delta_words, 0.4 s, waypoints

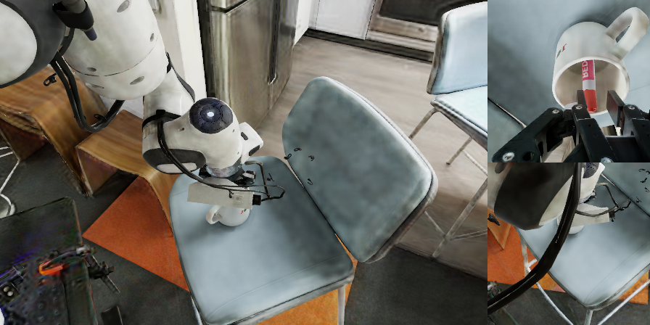R -39 660 549, 6 94 33, -98 0 17, 30. Camera 783, -1 72 69, 100 1 0

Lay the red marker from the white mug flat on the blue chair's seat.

R right 5 down 38 away 16 tipaway 0
